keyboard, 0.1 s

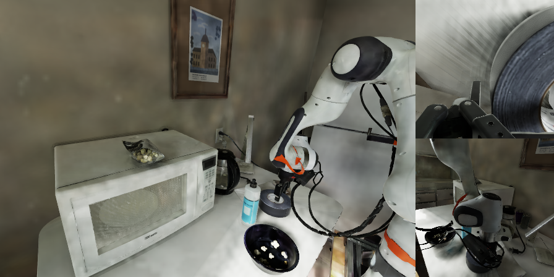R 403 540 761, -5 100 5, -72 0 -69, 66. Camera 573, 2 30 95, 100 -5 0

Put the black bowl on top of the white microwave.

> a1 r20 s3 x1
